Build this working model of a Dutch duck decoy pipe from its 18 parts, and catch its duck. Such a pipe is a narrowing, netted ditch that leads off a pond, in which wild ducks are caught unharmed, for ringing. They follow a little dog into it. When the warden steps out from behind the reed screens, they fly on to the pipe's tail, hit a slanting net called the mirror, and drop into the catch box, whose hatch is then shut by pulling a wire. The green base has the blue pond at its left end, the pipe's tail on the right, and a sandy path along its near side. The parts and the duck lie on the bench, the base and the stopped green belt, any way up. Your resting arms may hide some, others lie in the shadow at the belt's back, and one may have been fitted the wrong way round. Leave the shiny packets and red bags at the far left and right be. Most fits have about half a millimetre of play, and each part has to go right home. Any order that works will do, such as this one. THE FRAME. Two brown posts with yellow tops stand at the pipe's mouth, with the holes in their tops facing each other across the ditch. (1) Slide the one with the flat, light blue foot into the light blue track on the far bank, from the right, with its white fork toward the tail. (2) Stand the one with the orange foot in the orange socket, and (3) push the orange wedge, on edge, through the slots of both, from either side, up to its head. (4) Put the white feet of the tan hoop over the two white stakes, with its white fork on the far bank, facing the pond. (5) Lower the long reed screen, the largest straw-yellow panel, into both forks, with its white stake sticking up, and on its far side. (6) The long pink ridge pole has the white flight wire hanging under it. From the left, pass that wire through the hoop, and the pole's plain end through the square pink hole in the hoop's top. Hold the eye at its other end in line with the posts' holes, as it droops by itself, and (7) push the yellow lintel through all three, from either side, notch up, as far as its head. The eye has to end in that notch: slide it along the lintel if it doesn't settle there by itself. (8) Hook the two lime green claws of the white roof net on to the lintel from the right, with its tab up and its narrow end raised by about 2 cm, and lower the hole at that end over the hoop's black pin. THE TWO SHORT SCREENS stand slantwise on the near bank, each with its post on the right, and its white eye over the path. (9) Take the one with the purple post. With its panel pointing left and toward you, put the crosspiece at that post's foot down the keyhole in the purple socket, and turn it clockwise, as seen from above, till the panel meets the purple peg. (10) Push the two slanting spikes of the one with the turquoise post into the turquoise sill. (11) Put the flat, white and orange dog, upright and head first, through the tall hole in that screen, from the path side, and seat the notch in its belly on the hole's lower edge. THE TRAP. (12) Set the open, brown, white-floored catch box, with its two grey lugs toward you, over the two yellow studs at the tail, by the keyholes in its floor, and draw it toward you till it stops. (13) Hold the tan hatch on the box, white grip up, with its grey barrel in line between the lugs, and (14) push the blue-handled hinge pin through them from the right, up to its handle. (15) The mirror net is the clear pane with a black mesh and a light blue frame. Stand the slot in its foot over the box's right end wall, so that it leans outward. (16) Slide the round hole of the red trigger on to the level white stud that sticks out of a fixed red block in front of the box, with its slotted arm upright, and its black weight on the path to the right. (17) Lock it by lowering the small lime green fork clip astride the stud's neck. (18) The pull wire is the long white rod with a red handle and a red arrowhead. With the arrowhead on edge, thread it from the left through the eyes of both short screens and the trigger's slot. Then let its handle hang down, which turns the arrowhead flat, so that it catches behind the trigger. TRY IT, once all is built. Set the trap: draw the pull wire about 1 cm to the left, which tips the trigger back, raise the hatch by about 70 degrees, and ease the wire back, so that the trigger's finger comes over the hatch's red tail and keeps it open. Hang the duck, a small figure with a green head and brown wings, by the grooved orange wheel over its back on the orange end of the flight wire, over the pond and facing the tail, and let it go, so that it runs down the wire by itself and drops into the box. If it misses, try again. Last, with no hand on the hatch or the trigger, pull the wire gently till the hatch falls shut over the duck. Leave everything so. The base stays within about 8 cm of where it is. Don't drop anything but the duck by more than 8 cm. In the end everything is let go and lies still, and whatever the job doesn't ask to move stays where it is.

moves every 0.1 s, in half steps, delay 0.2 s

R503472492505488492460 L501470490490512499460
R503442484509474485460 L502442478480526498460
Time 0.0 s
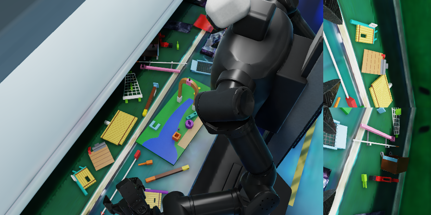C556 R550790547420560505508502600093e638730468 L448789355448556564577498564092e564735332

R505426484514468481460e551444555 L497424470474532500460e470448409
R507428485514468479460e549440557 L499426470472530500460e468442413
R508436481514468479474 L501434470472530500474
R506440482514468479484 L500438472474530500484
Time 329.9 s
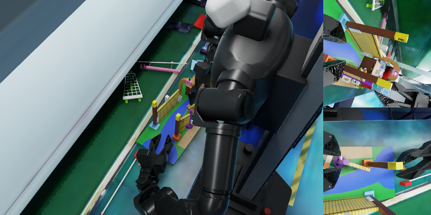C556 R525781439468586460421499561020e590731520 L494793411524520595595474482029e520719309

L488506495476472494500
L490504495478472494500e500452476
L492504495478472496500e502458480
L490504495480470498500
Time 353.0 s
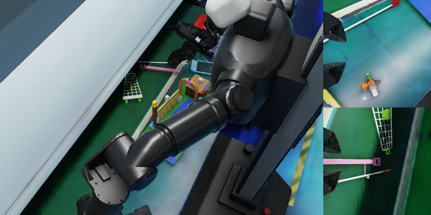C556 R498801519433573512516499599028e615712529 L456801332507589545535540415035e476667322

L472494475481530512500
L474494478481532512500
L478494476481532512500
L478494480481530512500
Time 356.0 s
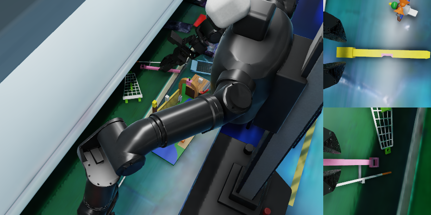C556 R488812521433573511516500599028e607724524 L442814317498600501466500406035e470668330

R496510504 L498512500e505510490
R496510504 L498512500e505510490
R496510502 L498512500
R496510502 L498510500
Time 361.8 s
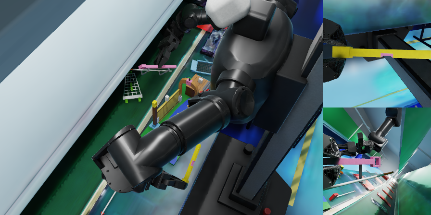C556 R487756471471496404435574517012e583726525 L515787357569571513564449443020e479660319

R519482425492474497490 L534492527498480482490
R512488455496484500490 L519496516499488490490
R512494453498484496490 L517496516501488490490
R517498439499478490490 L524492522499484484490
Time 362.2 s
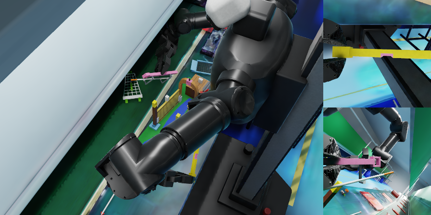C556 R490753458486491401435576502012e576728523 L521786361575563522564441452020e480664317

R519494425497474490490 L530492525498482482490
R518502427501474486490e454512472 L530492529498478482490
R520510430504474480490e451510468 L533488531498476478490
R515506445501482486490 L526492522500482482490e520528480
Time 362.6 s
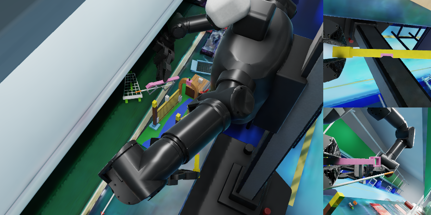C556 R494752446500491400441580492012e569729520 L526784366578555530563433460020e482668315

R514514453506484480490 L526492526498480480490e524532478
R516526451509480471490 L531488537496474476490
R514530455511480467490 L535486539496472472490
R513532467511484465490 L533486539498472472490
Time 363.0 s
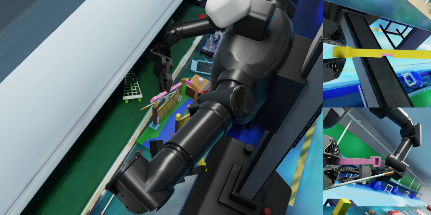C556 R497755435513493401455588488012e561730515 L532781372580543542557423470020e486674311

R510534483513490465490 L529488539496472472490
R509534491513492465490 L527488536496474472490
R504534504513496463490 L523486538496474472490
R503534510513496463490 L521486538496472472490
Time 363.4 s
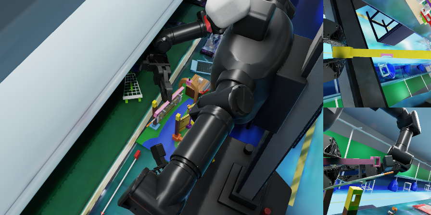C556 R500762430522497402480598492012e551728510 L539778379578528556544412483020e492682306

R501522508508498479490 L519488538497472470490
R500508500503500494490 L519488536495474469490
Re493488509 L510494523498484482490
Re491486511 L506494519497488486490
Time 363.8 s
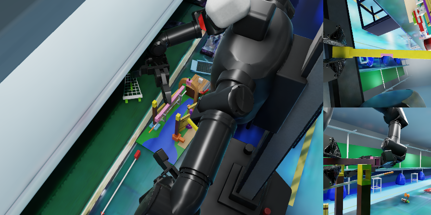C556 R500767431523499403498600499012e545726507 L544775387570513570526404492020e501689302

R504504502 L506494521496486482490
L510494521496484482490
L505496512499490490490
L503498508499492492490
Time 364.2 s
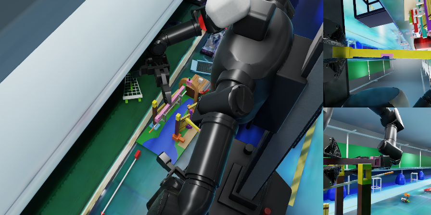C556 R500767431523499403499600499012e545725508 L546773392564506577514401497020e506694301

L501498510497492490490
Re491486507 L503498510497492490490
Re491486507 L503498510497492492490
R502504504 L503498508497492492490
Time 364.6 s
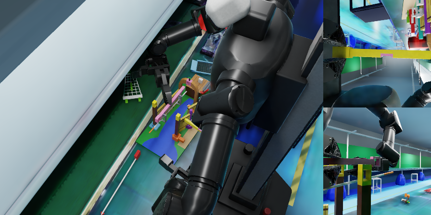C556 R500767431523498403499600498012e545725508 L546772394560503580507400498020e509696300

L505496508499494490490
L503498508499494492490
L500500504
hold
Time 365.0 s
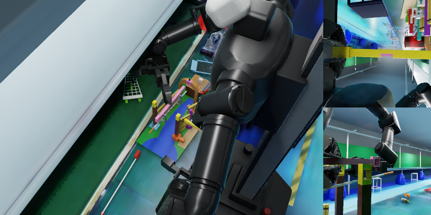C556 R500767431523499403499600499012e544723509 L547772396556500583501400500020e510697300

hold
hold
hold
R501512506
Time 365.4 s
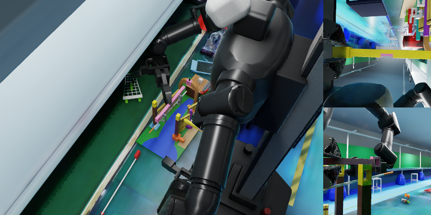C556 R500767431523499403499600499012e544723510 L547771396555500584500400500020e511697300

R503524512
R509526517
R511520517
R509510513
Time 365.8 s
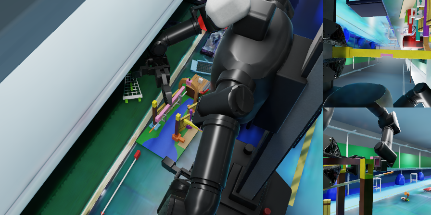C556 R501770433522499403499600498012e544723509 L547772396555500584500400500020e511697300

R509506511
R511502511
R511502511
R507502507
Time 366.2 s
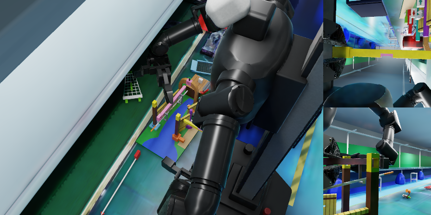C556 R502771436522499403499600499012e545723510 L547772396555500584500400500020e511697300

R508502505
R508502505
R509502507
R509502507
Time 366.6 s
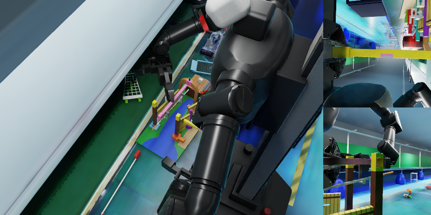C556 R503772437522499403499600499012e546723512 L547772396555500584500400500020e511697300

R507502507
R506502503
R504500500e499494508
Re499494506
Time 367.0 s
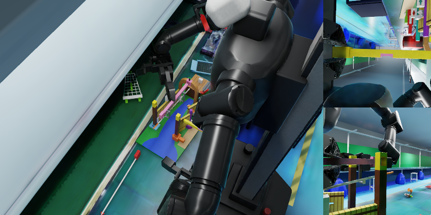C556 R504772439522499403499600499012e547723513 L547772396555500584500400500020e511697300

hold
hold
hold
hold
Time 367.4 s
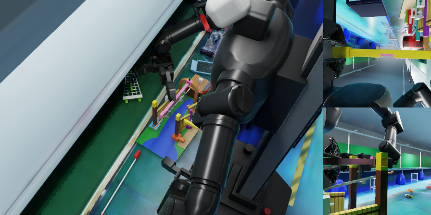C556 R505772439523499403499600498012e547722513 L547772396555500584500400500020e511697300

hold
R500500502
R502500504502500498490
R505500508
R507500511
R509498513
R511498513
R509500511
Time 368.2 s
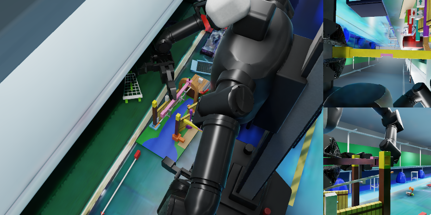C556 R506772441522500403500600500012e548722514 L547772396555500584500400500020e511697300

R507500509
R507502511
R507500509
R507500507
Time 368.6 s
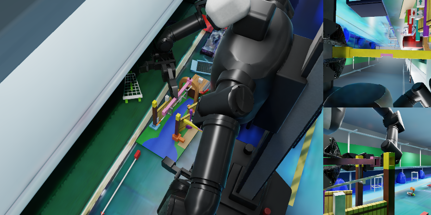C556 R507772443522500403500600500012e549722516 L547772396555500584500400500020e511697300

R507500509
R505500507
hold
hold
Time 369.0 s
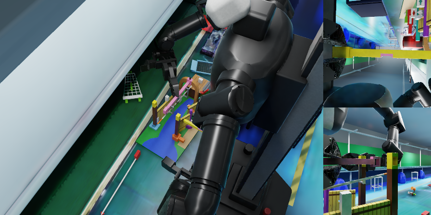C556 R508772445522500403500600500012e550721517 L547772396555500584500400500020e511697300

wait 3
L494500501
L488500503500502500490
L486500505
L485500507
L488500505500502500490
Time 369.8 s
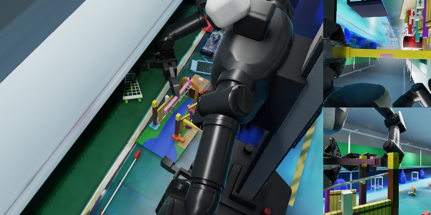C556 R509772445523500403500600500012e550721517 L546772396555501583500400501020e510697300

L488498505
L490498505
L496500504
hold
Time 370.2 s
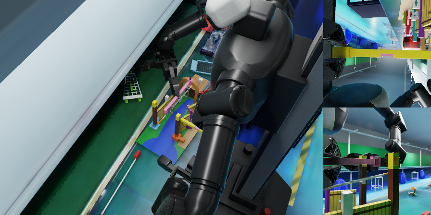C556 R509772445523500403500600500012e550721517 L544772397556501583500400501020e510698301

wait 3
L500498502
L502496504
L502498504
L500498502
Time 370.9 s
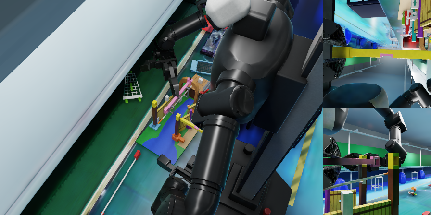C556 R509772445523500403500600500012e550721517 L544772397556501583500400501020e510698301

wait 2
L498498496
L497498494500502500490
L497498494
hold
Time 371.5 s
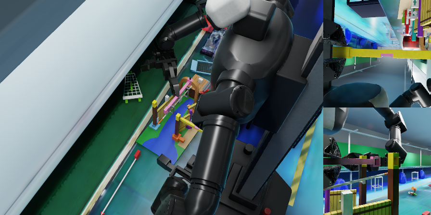C556 R509772445523500403500600500012e550721517 L544772397556500583500400501020e510698301

hold
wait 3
L498500496500502500490
hold
hold
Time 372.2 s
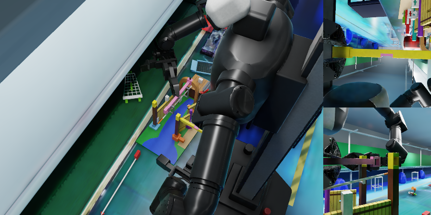C556 R509772445523500403500600500012e550721517 L543771397557500582500400501020e509698301

hold
hold
L504502504
L507502509500496500490
L499500512
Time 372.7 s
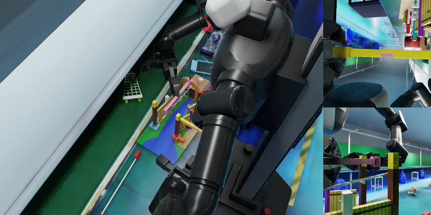C556 R509772445523500403500600500012e550721517 L543771396558501582500400501020e509698301

L495498512
L493498509
L493498507
L491500507
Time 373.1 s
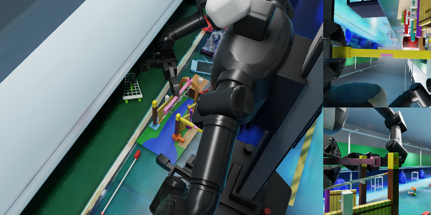C556 R509772445523500403500600500012e550721517 L543772398557501583500400501020e510699301

L491500507
L489500509
L489500509
L489500509
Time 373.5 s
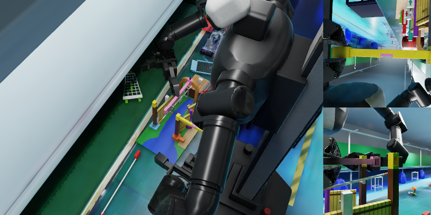C556 R509772445523500403500600500012e550721517 L541771399557501582500400501020e510700301

L493500505
hold
hold
hold
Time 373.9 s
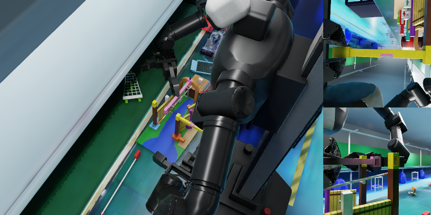C556 R509772445523500403500600500012e550721517 L540771400556501583500400501020e510700301

L491500507
L483500513
L479500514
L479500514
L479500514
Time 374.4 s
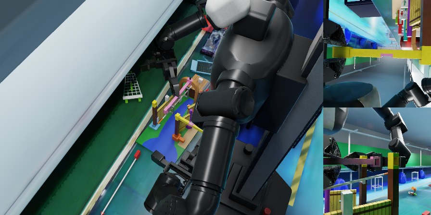C556 R509772445523500403500600500012e550721517 L538771401556500583499400501020e510702302

L479500516
L479500516
L479500514
L487500509
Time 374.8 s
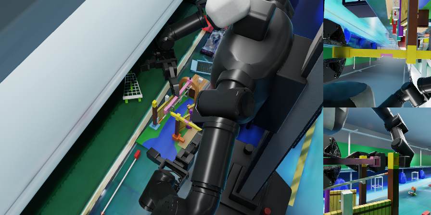C556 R509772445523500403500600500012e550721517 L533771404556501583500400501020e510704303

L491500509
L491500509
L489500509
L493500505
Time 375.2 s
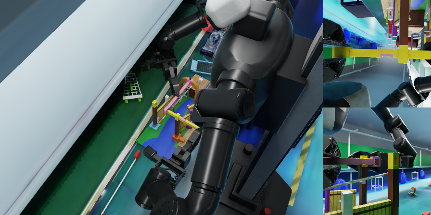C556 R509772445523500403500600500012e550721517 L530771406556501583500400501020e510706304

L496500504
L493500505
L491500507
L489500507
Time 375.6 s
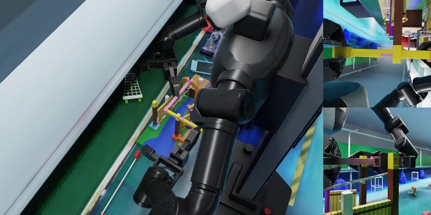C556 R509772445523500403500600499012e550721517 L529772407556501583500400501020e509708305

L492500505
L496500504
hold
hold
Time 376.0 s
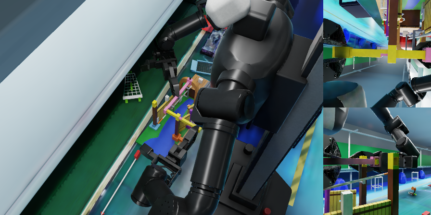C556 R509772445523500403500600499012e550721517 L527772408556501583500400501020e509709306

hold
R500502498 L491500507
L483500513
L479500516
L479500516
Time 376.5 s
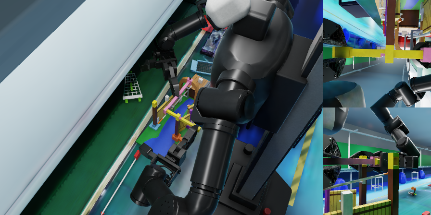C556 R509772445523500403499600500012e550721517 L526772409556501583500400501020e509710306

L479500516502498502490
L479500516
L485500511
L487500509
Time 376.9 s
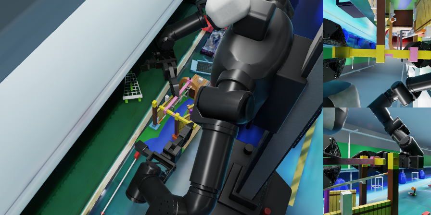C556 R509772445523500403499600499012e550721517 L522772412556500583500400501020e508713308

L489500509
L487500509
L487500509
L487500509
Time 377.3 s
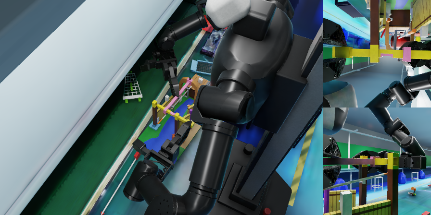C556 R509772445523499403499600499012e550721517 L520772414556500583500400500020e508714309

L487500509
L489500507
L492500503
L496500502
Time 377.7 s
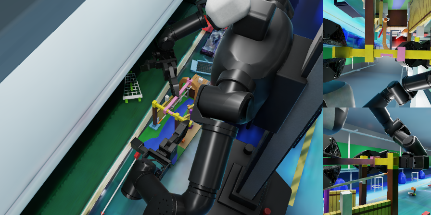C556 R509772445523499403499600499012e550721517 L518772415556500583500400500020e507716310

L496500502
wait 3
L492500505
L485500509
L485500511
L487500509
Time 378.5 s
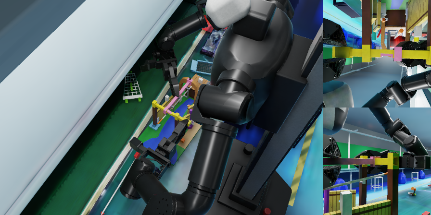C556 R509772445523499403499600499012e550721517 L517772416556500583500400500020e507716311

L489500507
L491500507
L491500507
L492500505
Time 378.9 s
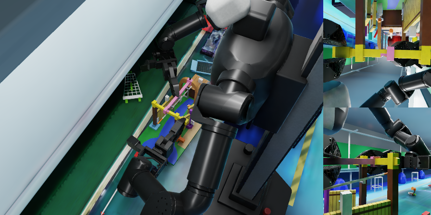C556 R509772445523500403499600499012e550721517 L514772417556500583500400500020e506718313

L496500502
R500500500
R500502498502500498490
hold
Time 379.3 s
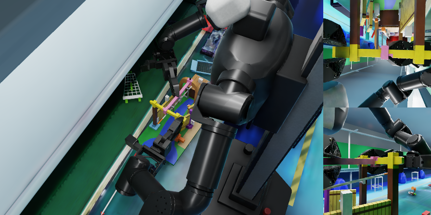C556 R509772445523500403500600500012e550721517 L513772419555500583501400500020e505719314

hold
hold
hold
hold
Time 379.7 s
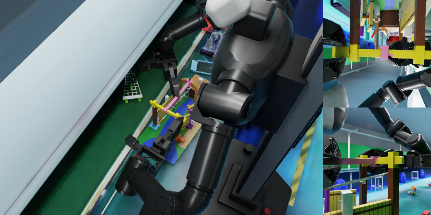C556 R509772444523500403500600500012e550721517 L513772418555500583500400500020e505719314

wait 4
L502500500
L504500498
L504500498
hold
hold
hold
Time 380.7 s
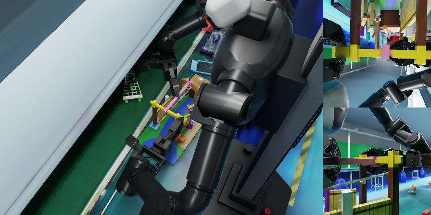C556 R509773444523500403500600501012e550721517 L513772418556500583500400500020e505718313

R500500500500500500514 L500500500500500500514
R500500500500500500510 L500500500500500500509
R500500500500500500508 L500500500500500500506
R498496500
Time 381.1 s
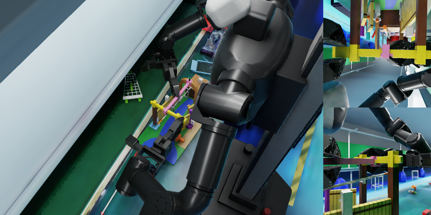C556 R509773444523501403500600501016e550721517 L513772418555500583500400500024e505718313

R498496500
R498496500
R497496512 L491500485
R494498522 L484500475
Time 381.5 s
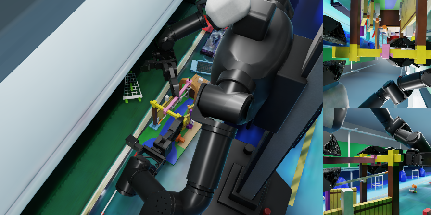C556 R509773444523501403500600501020e550721517 L513772418555500583501400500027e505718313

R494502528 L480504472
R495502516 L489504485
R495500512 L491504487
R497500514 L491502487
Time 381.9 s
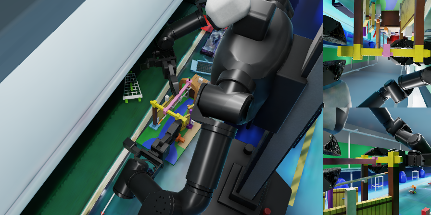C556 R508773448523500403501600500020e549720518 L511771414556500583500400500027e504716312

R497500514 L489502485
R497502512 L491502487
R497502512 L491504489
R497500510e490486503 L493502489
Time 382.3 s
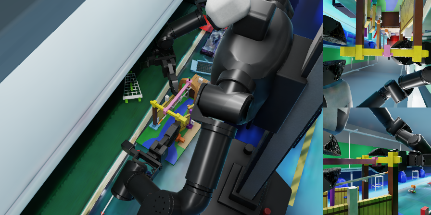C556 R508773450523500403501600500020e549720518 L509771412556500583500400500027e504715312

R495500510e488486505 L493502489
R497502512 L493502491
R499500506 L496504496
hold
